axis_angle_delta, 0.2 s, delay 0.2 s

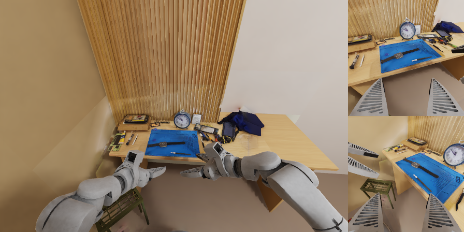R 454 -51 89, 49 59 -64, 77 -64 0, 119. L 453 130 89, 73 -30 -62, -38 -93 0, 119. Base. Camera 51 27 662, 81 0 -59, 0 -100 0

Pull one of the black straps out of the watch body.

right position: 0.0 0.0 0.0; rotation: -0.51 -0.36 -0.78 0.1; gripper: 11.9
left rotation: -0.70 -0.70 -0.14 0.1
base: 1.9 -0.6 0.2
